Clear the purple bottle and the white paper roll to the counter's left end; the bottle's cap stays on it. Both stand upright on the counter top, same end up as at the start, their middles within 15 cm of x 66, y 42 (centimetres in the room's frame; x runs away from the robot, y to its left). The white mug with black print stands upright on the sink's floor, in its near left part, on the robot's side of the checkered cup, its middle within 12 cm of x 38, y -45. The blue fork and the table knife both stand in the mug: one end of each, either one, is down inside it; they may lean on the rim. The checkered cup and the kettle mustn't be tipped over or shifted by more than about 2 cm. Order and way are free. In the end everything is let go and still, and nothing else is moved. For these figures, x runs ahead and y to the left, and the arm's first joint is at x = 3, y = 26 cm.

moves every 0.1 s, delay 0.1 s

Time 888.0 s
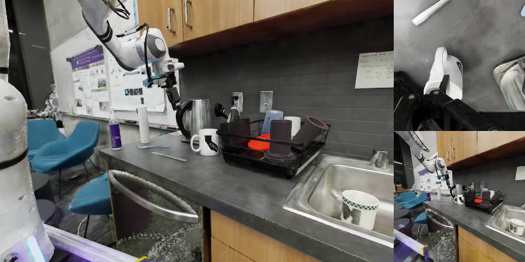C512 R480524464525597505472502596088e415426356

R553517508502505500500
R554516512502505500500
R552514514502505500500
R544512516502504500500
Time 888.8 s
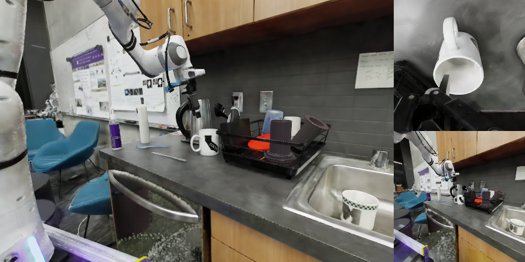C512 R501531463525597503484501599088e425431363

R524508511501505499500
R522507510501505499500
R518505509501503499500
R516506509501504499500
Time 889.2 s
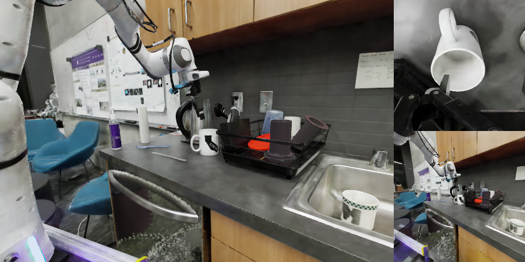C512 R506533464525597503487500599088e427433366

R514508508500505499500
R515509508500506499500
R514509507500506499500
R513506507500504499500
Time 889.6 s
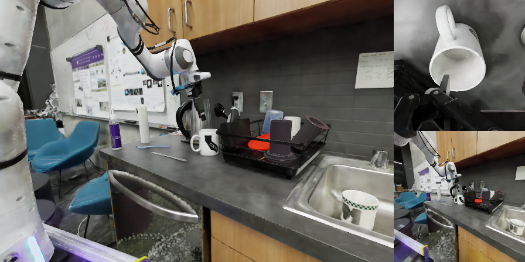C512 R507534464524597502491500600088e428434367

R511504507500503498500
R510502507
R509502506
R509502506
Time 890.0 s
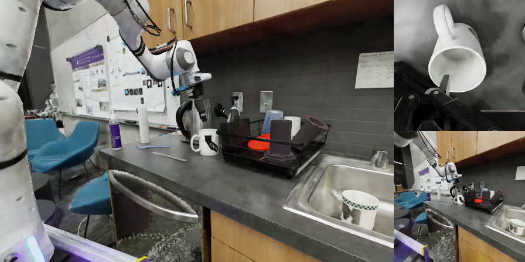C512 R508535465524597502494499600088e429435368

R508502506
R506502505
R503501503
hold
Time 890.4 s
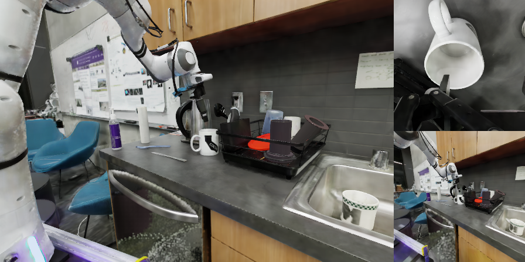C512 R510535466526597502495500600088e430436369

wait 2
R499499498
R499499498
R499499498
R499499498
R499499498
R499499498
R499499499
R501513499500500501460
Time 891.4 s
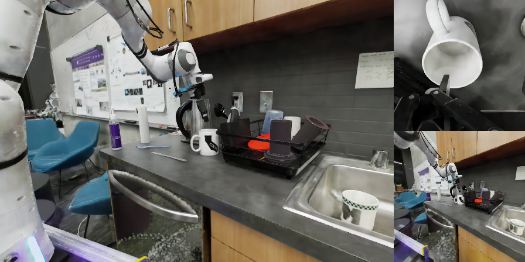C512 R510535466526597502495500600088e430437370

R504527499500500501460
R506536500500500500460
R507540502500499500469
R507535504501499500478
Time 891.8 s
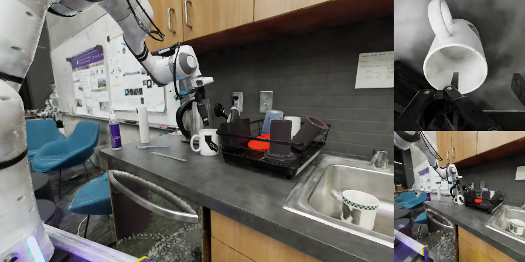C512 R511540465525597500495501600063e431438371

R506528505502499500488
R505520505
R505514505
R504510504
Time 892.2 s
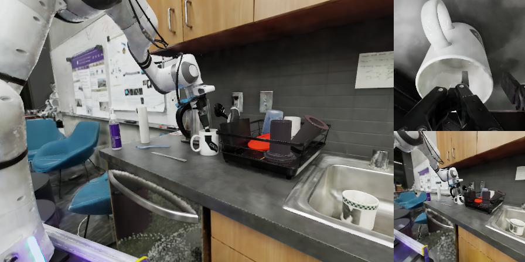C512 R512548465525597499494502600046e433440373

R503507504
R503506504
R503505504
R503505504502500499460
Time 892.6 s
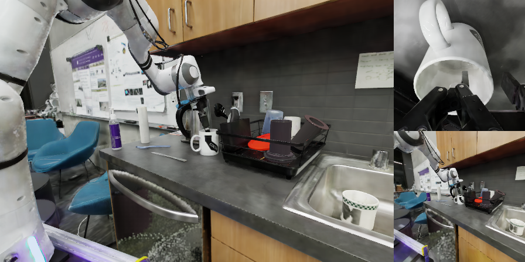C512 R512549466525597500494502600046e434441374

R502505503502500499460
R502504501501500499460
R501502500501500500466
R500500500500500500475
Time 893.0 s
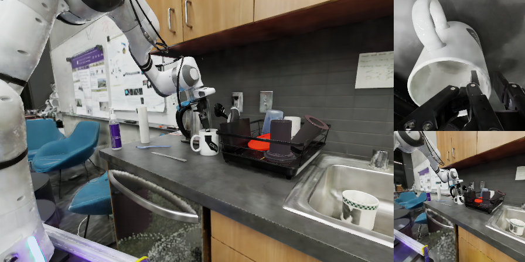C512 R513550467526597501494500600021e434441374

R499499500500500500484
R499499500500500500492
R498499500500500500492
R499499500500500500492
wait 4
R499491500
R499484500
R499471500
R499457500
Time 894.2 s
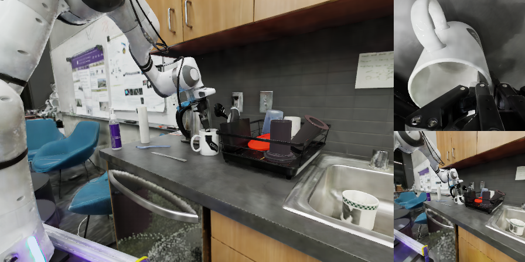C512 R513550467526597502494500600008e434441374

R499459499
R499467498
R498479497
R498487498
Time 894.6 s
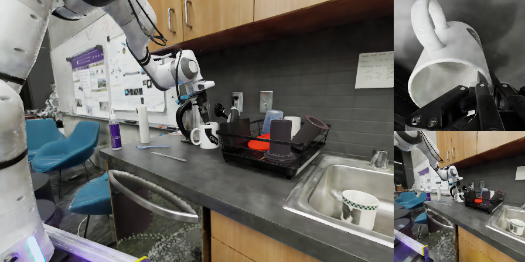C512 R513542467527596502494499600008e433439372

R499492499
R499495500
R500497501
hold
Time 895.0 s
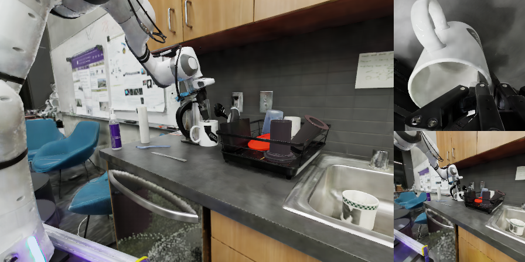C512 R513540466526596501495500600008e432438371

hold
hold
hold
hold
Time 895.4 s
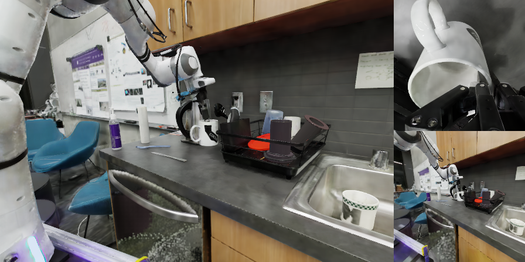C512 R513540466526597501494500600008e432438371

R491501488
R483501476
R474502464
R468501456
R466499453
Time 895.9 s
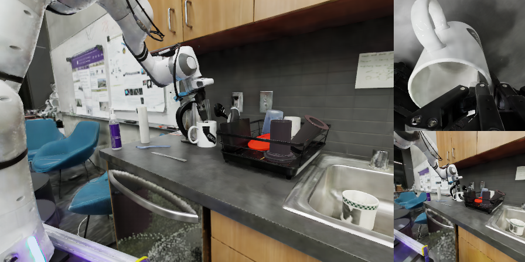C512 R510540462525597500494502600008e430436368

R465499451
R467499449502499498492
R469499448503497498492
R472499448503496498492
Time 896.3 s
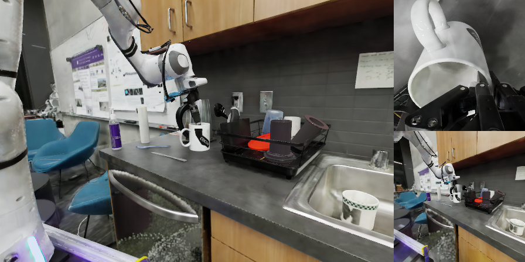C512 R502541449524597500493502600008e423430360

R480498446503492498492
R487497444502489498492
R492496444503487498492
R499496444503485498492
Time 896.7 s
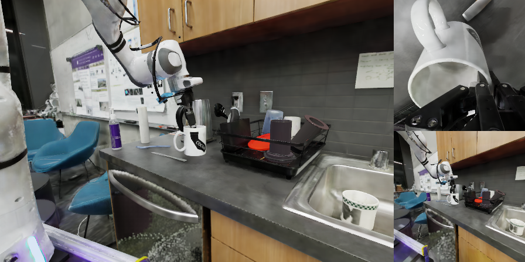C512 R497541435524597501486502599008e417425350

R503495446503483498492
R506495448503482499492
R509494450503481499492
R512494452504480498492
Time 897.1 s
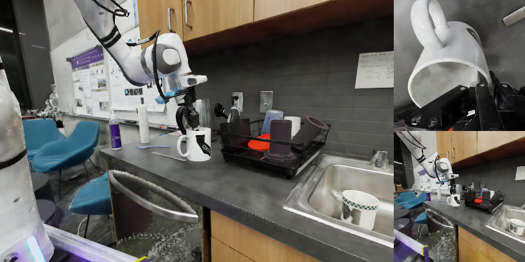C512 R500540420523597505469502595008e412423341

R515494454504480498492
R517494455504479498492
R519494456503479498492
R521494458503479497492
